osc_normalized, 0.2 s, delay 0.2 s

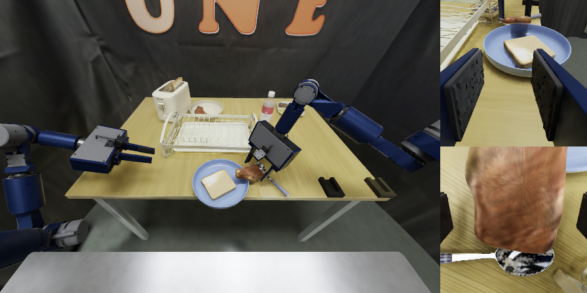R 478 -144 51, -3 25 -97, 83 54 11, 86. L 459 231 146, 8 -94 -34, -100 -9 1, 32. Base. Head 0 44. Camera 118 -1 512, 72 -1 -69, 0 -100 1

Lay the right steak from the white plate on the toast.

[0.001, 0.004, -0.022, 0.000, 0.000, 0.000, -1.00, 0.000, 0.000, 0.000, 0.000, 0.000, 0.000, 0.25, 0.000, 0.000, 0.000, 0.000, 0.000]
